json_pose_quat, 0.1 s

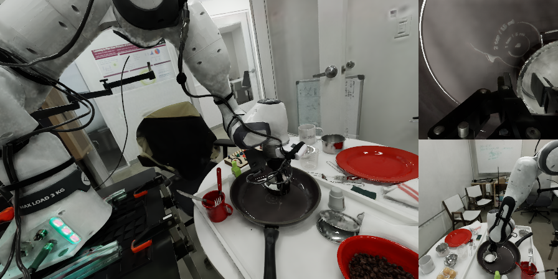R 588 -46 46, 3 4 -100, 44 90 5, 30. Camera 228 -453 506, 31 88 -35, 87 -41 -26
{"arm": {"position": [0.588, -0.046, 0.046], "rotation": [0.010, 0.226, 0.974, 0.023], "gripper": 0.030}}

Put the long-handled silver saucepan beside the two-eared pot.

{"arm": {"position": [0.572, -0.058, 0.082], "rotation": [0.009, 0.221, 0.975, 0.022]}}
